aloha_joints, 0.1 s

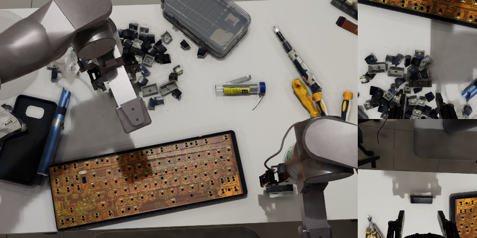R joints 90 64 -116 -127 -26 -26 68, 255 -211 59, 0 0 -100, -4 100 0, 59. L joints -98 20 124 -77 -6 -16 -59, 460 91 57, 1 -3 -100, -37 93 -3, 52. Camera 100 -12 1084, 26 -1 -97, -4 -100 0
[-1.705, 0.345, 2.161, -1.343, -0.113, -0.278, -1.021, 0.74, 1.562, 1.116, -2.025, -2.215, -0.451, -0.461, 1.195, 0.84]

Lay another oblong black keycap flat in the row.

[-1.693, 0.335, 2.167, -1.337, -0.110, -0.261, -1.016, 0.76, 1.565, 1.116, -2.026, -2.218, -0.448, -0.463, 1.196, 0.84]
